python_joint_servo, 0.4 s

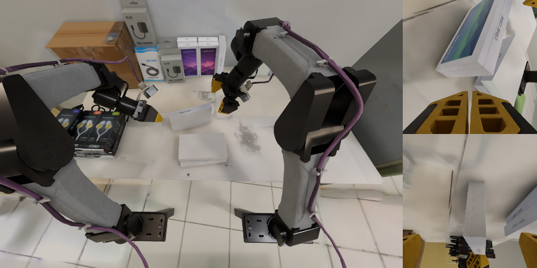R joints 13 134 127 -83 -30 90, 422 -50 120, -12 49 -86, -98 -22 1, 92. L joints 10 117 88 -78 49 46, 347 167 109, -5 -78 -62, -44 -54 72, 0. Camera 84 3 525, 43 2 -90, 1 -100 -2
right.servo_j([0.220, 2.340, 2.215, -1.456, -0.526, 1.570])
right.gripper.move(0.092)
left.servo_j([0.183, 2.045, 1.530, -1.354, 0.862, 0.801])
left.gripper.move(0.000)

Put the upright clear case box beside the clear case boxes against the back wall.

right.servo_j([0.284, 2.386, 2.189, -1.440, -0.536, 1.613])
right.gripper.move(0.093)
